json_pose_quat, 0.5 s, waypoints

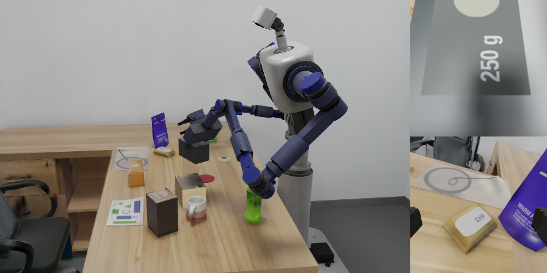R 449 -436 157, 93 -1 -36, 8 -96 25, 82. L 419 46 239, 31 -54 -78, -87 -50 -1, 67. Camera 562 1773 913, -10 -93 -34, -99 11 0
{"right": {"position": [0.449, -0.436, 0.157], "rotation": [0.082, 0.817, 0.108, 0.560], "gripper": 0.082}, "left": {"position": [0.419, 0.046, 0.239], "rotation": [0.163, 0.816, -0.475, 0.287], "gripper": 0.067}}

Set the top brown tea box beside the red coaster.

{"right": {"position": [0.450, -0.437, 0.159], "rotation": [0.083, 0.817, 0.108, 0.561]}, "left": {"position": [0.381, -0.119, 0.140], "rotation": [0.173, 0.854, -0.424, 0.245], "gripper": 0.062}}
